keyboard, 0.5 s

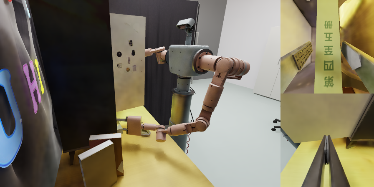R -174 478 1308, 32 34 -88, -94 0 -34, 0. L -173 569 897, -99 1 16, 1 100 0, 67. Camera 724, 0 34 94, 100 0 0

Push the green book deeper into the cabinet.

L> d39 r9 w23 k1 l2 x1
